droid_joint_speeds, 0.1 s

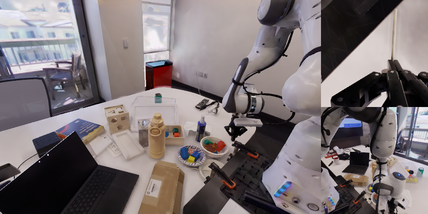R joints -45 41 -1 -140 4 177 -7, 289 -295 53, -6 7 -100, 68 73 1, 4. Camera 44 530 667, 65 -60 -48, -67 -74 1

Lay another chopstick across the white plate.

[0.08, -0.33, 0.14, -0.17, 0.30, -0.30, 0.36, 1.00]
